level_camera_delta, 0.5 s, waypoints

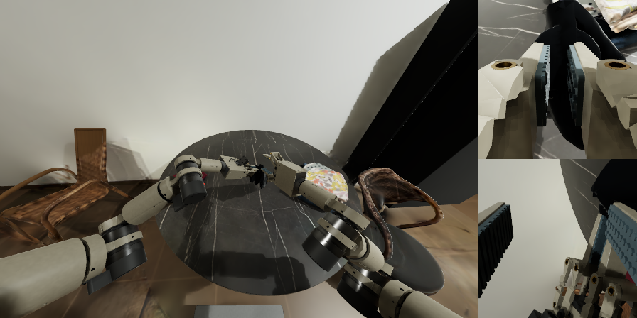R 105 342 413, -36 31 88, -6 94 -35, 52. L 71 400 438, 71 51 49, 51 12 -85, 9. Base. Camera 650, 0 62 79, 100 0 0

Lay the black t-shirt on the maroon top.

R504486487501500501523 L499500500500500500491 B500500500
